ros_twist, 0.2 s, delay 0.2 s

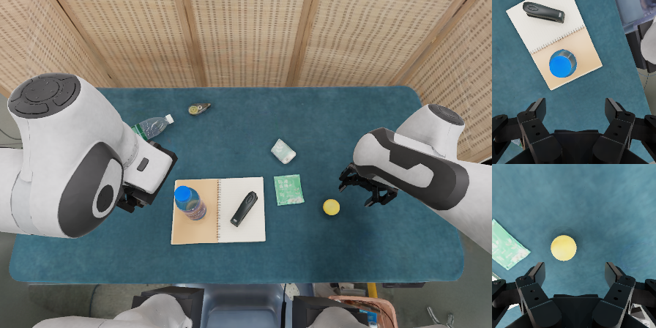R 371 -285 128, -23 18 -96, -48 -88 -5, 72. L 307 232 313, 0 0 -100, -94 34 0, 72. Camera 150 15 867, 37 2 -93, 7 -100 0

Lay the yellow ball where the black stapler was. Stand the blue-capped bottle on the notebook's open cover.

finished: true
